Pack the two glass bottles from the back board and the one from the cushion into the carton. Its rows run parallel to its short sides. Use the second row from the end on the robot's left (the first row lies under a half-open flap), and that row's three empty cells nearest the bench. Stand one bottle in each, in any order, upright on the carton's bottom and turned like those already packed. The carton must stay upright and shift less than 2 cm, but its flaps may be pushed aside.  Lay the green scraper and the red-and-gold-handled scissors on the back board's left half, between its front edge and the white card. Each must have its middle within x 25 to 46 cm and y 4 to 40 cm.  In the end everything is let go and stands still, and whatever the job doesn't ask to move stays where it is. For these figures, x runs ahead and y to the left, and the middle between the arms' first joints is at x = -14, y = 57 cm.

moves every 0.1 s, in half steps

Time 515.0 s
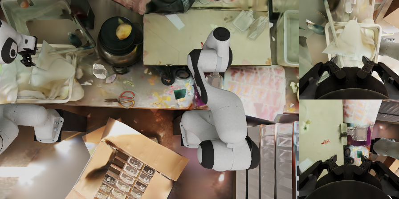C581 R573795352502600499500499400085e570709235 L339796359501600495497495400085e332709244

R511504508492480509495 L551492483500502500487
R523510520482462518495 L602484466500506500487
R533514527473446527493 L650478448500508500478
R537520537466440531500 L675474434501510501487
R537524542462436533493 L678472428501510501476
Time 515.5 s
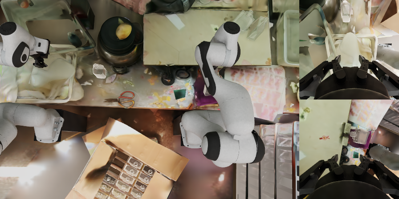C581 R578796353493599489526491404076e574706244 L360793354501600497492497400062e331710241

R533526547459434533495 L672472428500508500484
R531524548459434533492 L667472428499508501475
R531524551459434533495 L664474428497508500481
R533522549462434533493 L661478420496508501476
R534520551462432533500 L659482413494508500484
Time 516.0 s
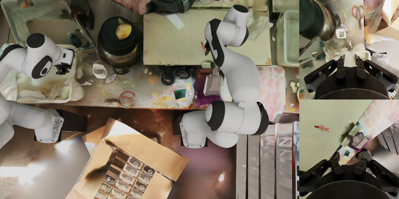C581 R586799358485592463565481426064e577701270 L391788341501600500485500401030e329711238

R536520549462432533493 L654488399493508501471
R536520549462434533495 L647492389493508501479
R537522545462434533492 L634498373494510503483
R537522542462434533495 L622502362494510503491
R538524532462434533493 L605508348494510503495
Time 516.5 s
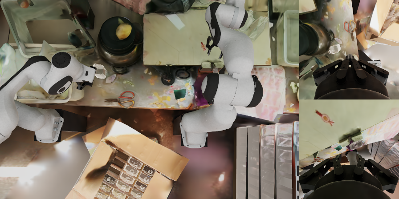C581 R591802364488579440592486463053e575705295 L417787320501600500478500402002e328711239

R540524528462432530500 L591512340494510503500
R541534515466440526495 L571518331494510503500
R541544504470448521500 L557520326496508501500
R532560473477466514500 L540524323497508503499
R525572446486480509500 L527524322499508501499
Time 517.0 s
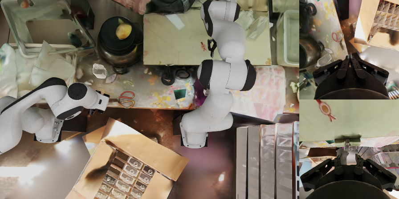C581 R597810364499567426600496495047e574711310 L431791288501600498471499404002e324713236

R518554450492490506500 L517526320499506501499
R513536465497494503500 L512526320500506500499
R510518482 L510528322501506501499
R507508493 L512528323501506501499
R506506497504496501500 L513528325501506501499
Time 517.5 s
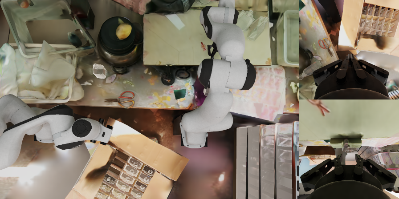C581 R598815359499564423600497497047e574712311 L434796254500600499465499406002e317717232

R506506497504496501500 L518528326500508500499
R506506494 L520530326500508500499
R503504494 L522534325499508499499
R501502496 L522548325497508500499
L520558326496506501499
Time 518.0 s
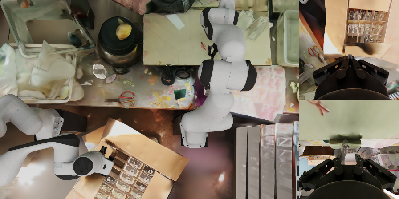C581 R599815359500565424600498498047e574711310 L436803221501600502458502409002e318720229

L520574334494506503499
L519584342494506503499
L516596350494506503499
L511604356494506503499
L509574400496504504499
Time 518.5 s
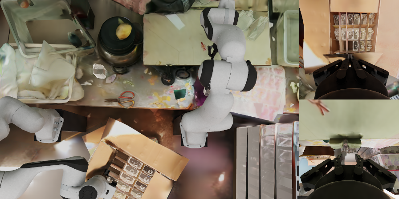C581 R599815359500566424600498498047e574711310 L437820193501600501453501412002e325723223

L508542443
L513512479
L514500494
L510500496
L506502494
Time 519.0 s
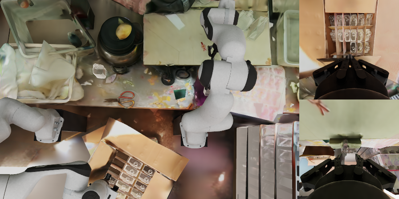C581 R599815359500566424600498498047e574711310 L439823189500600501452501412002e328725220

L503502494
L500504494
L499502496
hold
hold
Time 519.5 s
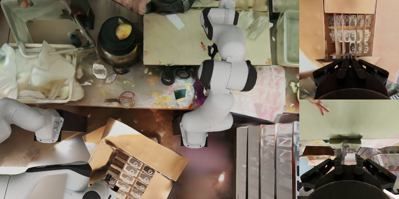C581 R599815359500566424600498498047e574711310 L439823188500600500453500412002e329726220

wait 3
R500518486497498500500 L497530503
R501534470493496501500 L497560503
R501544459493496501494 L499588504
R501550450496498501494 L501604510
R500544452497498500493 L496592518503504494499
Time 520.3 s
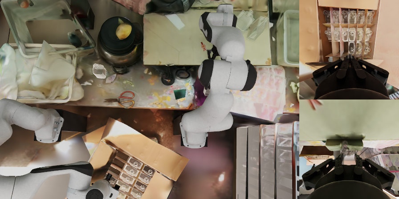C581 R599821354501563423600498499041e574712310 L437834187497600499454498411002e331728218

R500536455 L489576526503504494499
R500528460 L473530533501504493499
R498522465 L462492536501504493499
R498510473 L452462537500506494499
R498502482 L444446537499506496499
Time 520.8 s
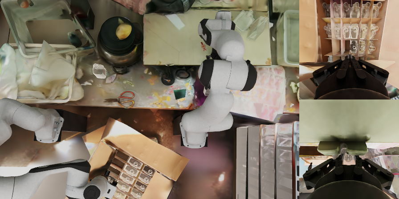C581 R600826349501562422600498500038e575711310 L433839191499600501455500411002e327729217

R499496487503500500462 L434442541497506497499
R497494492504500501462 L427446546
R497494492503500500465 L420452550
R497494492503500500473 L415460551
R499494493503500500474 L410468554501504504499
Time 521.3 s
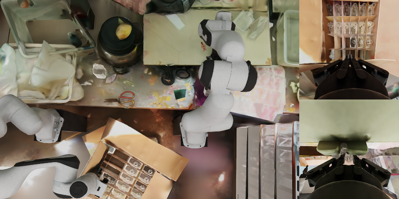C581 R600826348501563422600498500026e575711309 L425828196502600499454500411002e315724225

R499494493503500500474 L407476554503504506499
R497496494 L406484556503502506499
R499496496 L407490557
R499476490 L410494560
R499456484 L413496563
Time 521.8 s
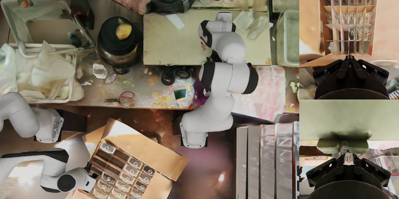C581 R599825347501564423600499500026e575709306 L410824202499600497453497412002e302722234

R497434480501502499490 L414498564507502499499
R497416475503502500490 L415502563506502497499
R493394473521502498490 L437502550
R490382473540502500490 L459502538
R486372472554502500490 L478502528
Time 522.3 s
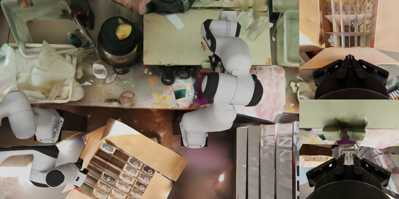C581 R599813345501572431600499501026e576705290 L400824208500600500452500412002e291724240

R483370472564502501490 L487502521
R481374470569502501490 L489502517
R480382472571500500490 L489502514
R481386473571500500490 L489502511
R480390477571500500490 L489500509
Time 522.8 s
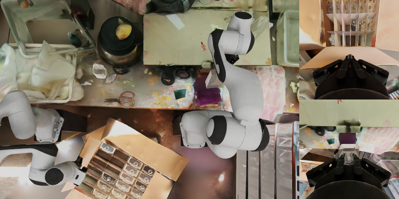C581 R596790342500594465600500501026e577704250 L399824210500600500453500412002e289725241

R482390479571502500490 L493500504
R482388482571502500490
R487420487552502501490
R491452492533502501490
R496482499516502501490
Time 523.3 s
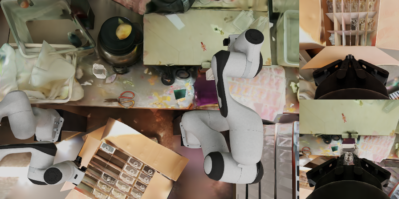C581 R594775338500600498600500501026e577717222 L398824211500600500453500412002e288725242

R499496510
R501500516
R504496518
R504492516
R503490511
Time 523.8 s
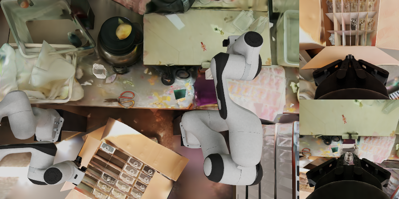C581 R594776339500600500600500500026e577718220 L398824211500600500452500412002e288725242

R503488508
R503488506
R500492503
R499496499
R497500497
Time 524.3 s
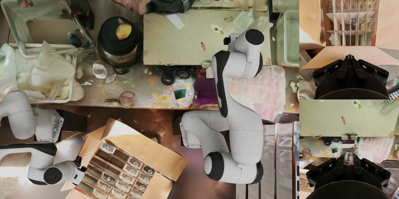C581 R594774340501600501600499500026e577717222 L398824211500600500452500412002e288725242

R497500494
R497500494
R497500494
R497500494
R497500494
R497500494
R497500497
hold
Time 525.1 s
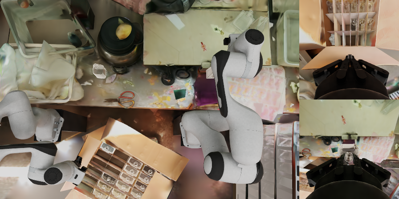C581 R594774340500600500600500500026e577717222 L399824211500600500452500412002e288725242

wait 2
R442500499501482499490 L506466497
R387500501503464497490 L513430493
R340500499506448494490 L508390491
R318504497507440493490 L504366493
R316508492506438491490 L476352490504498496499
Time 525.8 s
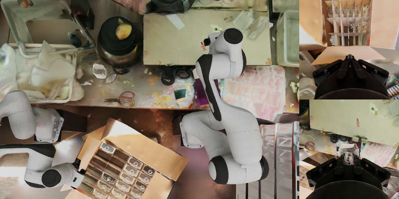C581 R571773340502600501597498523026e583718222 L400810208498600497451497413002e287726243

R322512492507438493490 L446348486506496494499
R326514497507438493490 L428378479506488489499
R327514507508438494490 L422408476506480480499
R326516508510438493490 L429448478506468472499
R323516508507436493490 L439472485505460466499
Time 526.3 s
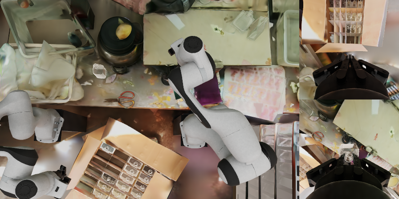C581 R538774337504600506581493558026e590716226 L389791201503600498458499409002e277733249

R322514498507432493490 L445490485501456462499
R320512488506430491490 L448502485500454460499
R326512466507426493490 L448512485498454459499
R331512449507424493490 L450512485497452458499
R344512424507422496490 L453512482496452456499
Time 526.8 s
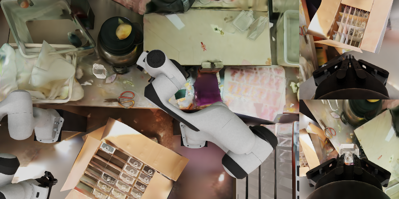C581 R506775328505599512547487587026e590710237 L379791195522598501483505402002e263751253

R357514406510422499490 L453510482496452456499
R376514386510424501490 L455508480494454455499e452606557
R392516373510426504490 L455506480493454456499e462586561
R413516360510428504490 L453502476493454456499
R429518353511430506490 L455498475493454456499
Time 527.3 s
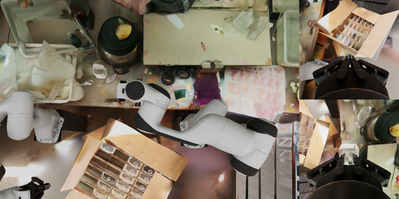C581 R484776302499599517503483599026e594710242 L369794189540591508511504401002e256766259

R446520348511434506490 L473492485496466465499e487524544
R457522345513436507490 L490488496498478473499e493492541
R462524345513436507490 L500486506497488483499
R464524346511438508490 L503488506497494492499
R462530347511438508490 L501492504497496494499e504444538
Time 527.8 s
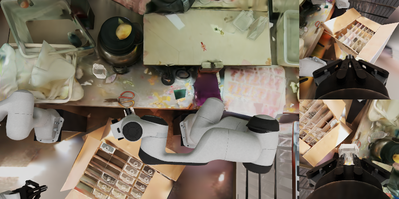C581 R476778268490598519464478591026e601711244 L367794187550586513522502402002e255769263

R458534349511438508490 L501494504496498496499e506440540
R458550352510438507490 L497498503
R455566352509440506490 L492504503
R454588359506444506490 L496502504
R454606362504448504490 L501496504e506476514
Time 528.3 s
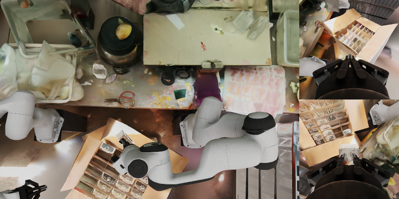C581 R471786237479596520435471571026e601710247 L366794187550586512522500402002e256762268

R456622369501450504490 L506492503e504482507
R458632374501452504490 L504492501
R461634394501456504490 L501496499
R464632411503460503490 L500496500
R466624446501474504490
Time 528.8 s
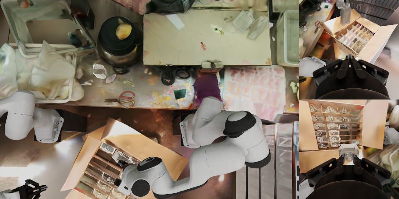C581 R467806214473595515419469549026e587705248 L367793188550586511522500403002e256759269

R467618470500486503490
R472584492497494503490
R479554502 Le503494503
R483528503 Le503494503
R486514506
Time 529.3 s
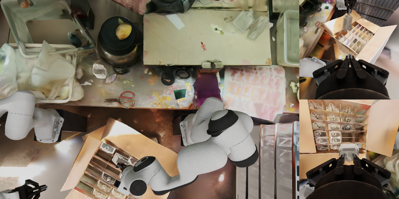C581 R464818211473596513417471547026e574704249 L367793188551585512522500403002e256759269

R487510504
R489508506500498506490
R492510506
R496510507
R500508506
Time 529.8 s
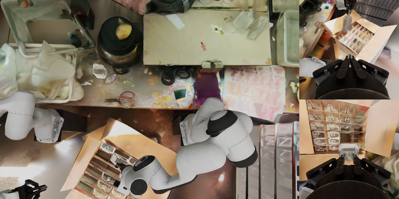C581 R463819211471595513417468546026e573704249 L367793188551585512522500403002e256759269

R501506504
hold
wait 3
R499506501
R497516506
R496524507501502499490
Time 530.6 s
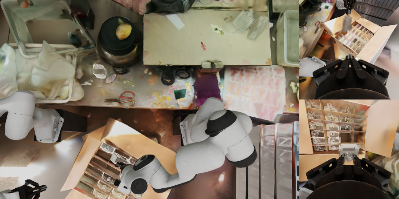C581 R463820212470595513417468546026e572704249 L367793188551585511522500403002e256758269

R496528510
R497526508
R497522506
R497520506
R496520504
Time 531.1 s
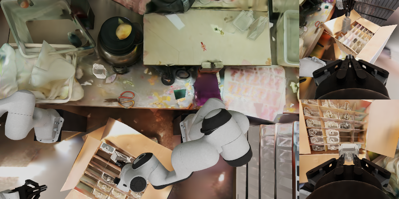C581 R462824214471595514417468546026e568703250 L367793188551585511522500403002e256758269

R497518503
R499512501
R500508500
hold
hold
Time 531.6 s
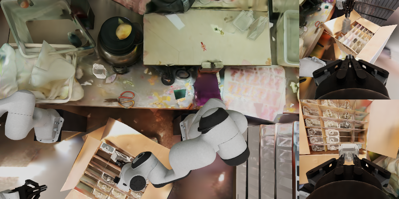C581 R462826214471595513417469546026e566703251 L367793188551585511522500403002e256758269

R501504504
R503506508501502499490
R504508510
R504510513
R504508510
R503506506
R503502503
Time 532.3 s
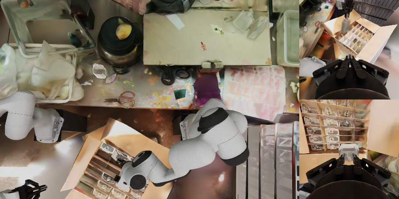C581 R463827215472595514417469547026e566703251 L367793188551585511522500403002e256758269

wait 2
R501504501
R501508501
R500510503
R500514503
R500516503
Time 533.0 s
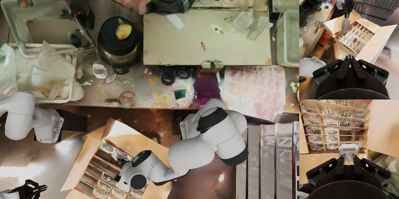C581 R463828216472595514418468547026e565703251 L367793188551585511522500403002e256758269

R501518501
R503520503
R504522501
R508520500496498496490
R511518497493498490490
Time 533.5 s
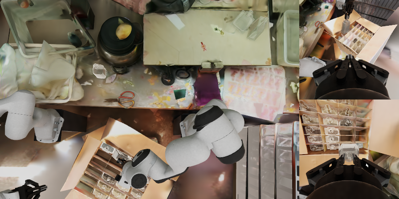C581 R463831215472595514417469547026e562703253 L367793188551585511522500403002e256758269

R510512499494498492490
R506506500496498493490
R503506500497498494490
R503508500497498494490
R501512499496498493490
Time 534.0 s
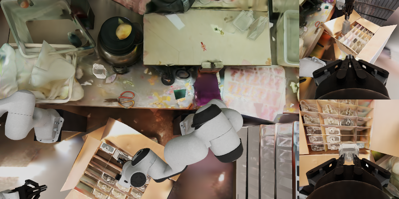C581 R464832216473596512417471548026e560703254 L367793188551585511522500403002e256758269

R501514499496498493490
R501516499496498493490
R501516499496498493490
R499516499497500492490
R496516499497500492490
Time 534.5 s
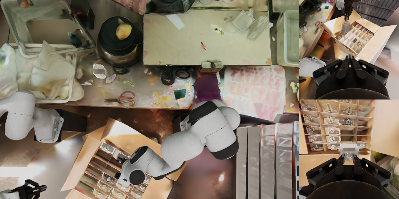C581 R463834216474596511416472547026e556703257 L367793188551585511522500403002e256758269

R493518499496500490490
R492516500496502490490
R493512499497502489490
R496508499499502490490
R499504499500502492490
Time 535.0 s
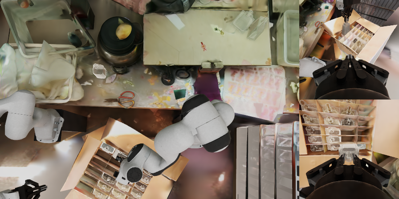C581 R461836217476597508416475548026e550704263 L367793188551585512522500403002e256758269

R500502497501502493490
R501502499503500494490
R503500497503500494490
hold
R503502497
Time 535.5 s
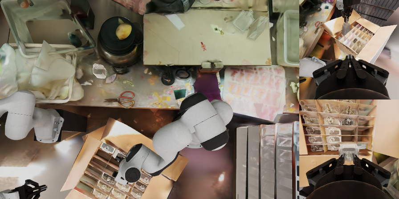C581 R461836217478597509416476548026e548704265 L367793188551585512522500403002e256758269

R504502499
R504502499
R506504500
R506504500
R506504500
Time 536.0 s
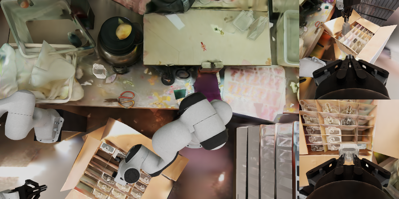C581 R461836217478597509415477548026e548704265 L367793188551585512522500403002e256758269

R500506503497500497490
R492508506
R486510509493500496490
R480510511491500494490
R475508511489500494490
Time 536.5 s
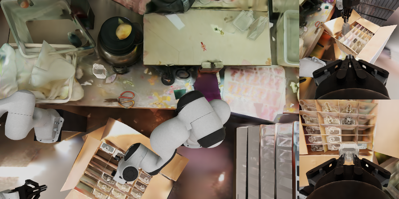C581 R460838218480598508415479549026e545705268 L367793188551585512522500403002e256758269

R472506511490498496490
R469508511491496494490
R468508513491496494490
R466508511491496494490
R463508511493498493490
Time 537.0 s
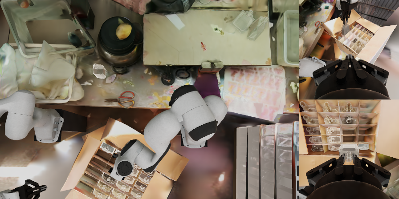C581 R458841219486599503414486550026e539708274 L367793188551585512522500403002e256758269

R465508510494498494490
R466510509
R470514507
R473516507
R475516506
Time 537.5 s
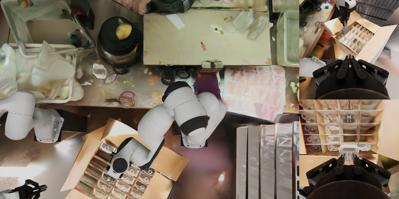C581 R456845220490599501413490549026e532711278 L367793188551585512522500403002e256758269

R475516506
R476518504
R476520504497502506490
R476520504497502506490
R476520504497502506490
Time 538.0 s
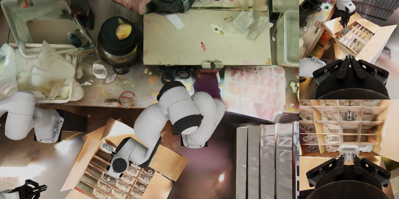C581 R456850220490600502413491548026e528714279 L367793188551585512522500403002e256758269

R476522504497502506490
R476522504496502507490
R477522506496502507490
R476522504496502507490
R477520506496504507490
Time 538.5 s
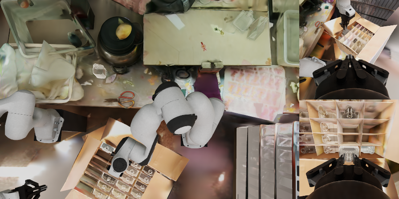C581 R455857220490599502413490548026e522718280 L367793188551585512522500403002e256758269

R476518507496504507490
R476518507496504507490
R476518507496504507490
R476518507494502506490
R476518507494502506490
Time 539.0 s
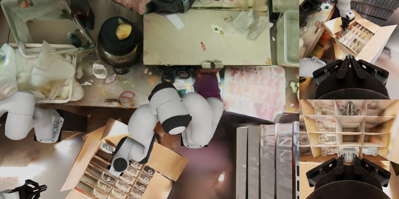C581 R455862220490599502413490548026e518721279 L367793188551585512522500403002e256758269

R476516507494502506490
R476516507496504507490
R476516507496504507490
R476516507496504507490
R476516507496504507490
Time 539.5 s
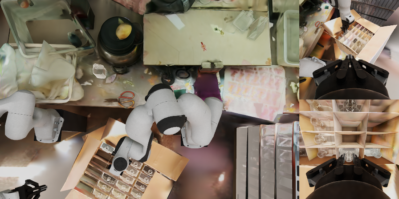C581 R454868220490599502413490548026e514725279 L367793188551585512522500403002e256758269

R476516507494504506490
R476512507494504506490
R477510509494502506490
R479508507494502506490
R479506507494504506490
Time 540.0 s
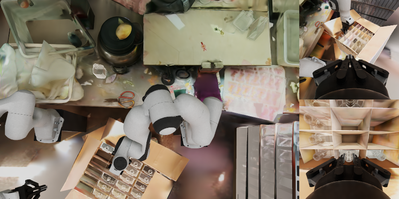C581 R453872220490599502413490548026e511728279 L367793188551585512522500403002e256758269

R480504506496504504490
R482506507496504504490
R482506507496502504490
R482506507496502504490
R483506509496502504490
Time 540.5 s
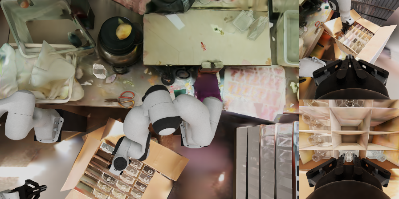C581 R453873219490599502413490548026e511728278 L367793188551585512522500403002e256758269

R483504509496502504490
R483504509496502504490
R483504509496504504490
R483504509494504503490
R483504509494504503490
R484504510494502503490
R484504510494502503490
R484504510494502503490
R484504510494502503490
R484504510494502503490
R487500507494502503516
R493496504494502503516
